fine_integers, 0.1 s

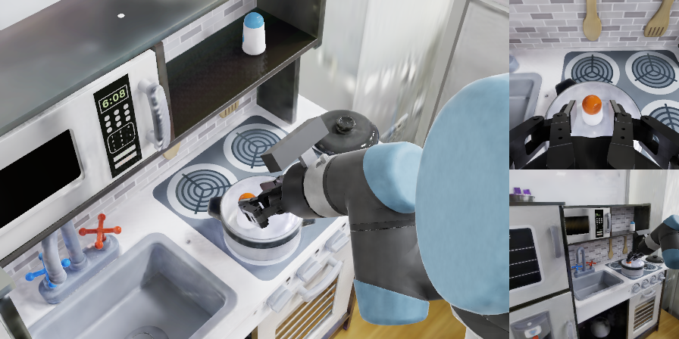R 562 -197 79, 71 -4 -70, -6 -100 -1, 39. Camera 197 260 782, 43 -52 -74, -77 -63 0
56158,-19724,7941,28820,-999,12124,3871

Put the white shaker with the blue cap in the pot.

55597,-19675,9317,28752,-957,12191,4957
